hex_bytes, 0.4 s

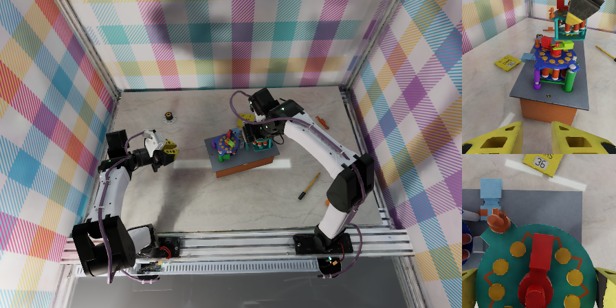R 103 757 521, -11 90 42, 95 -3 31, 84. L -199 747 445, 83 31 46, 49 -1 -87, 20. Camera 959, -1 87 49, 100 1 0

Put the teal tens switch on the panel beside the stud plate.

7BC8038707F980580B93E800800800800800800CED
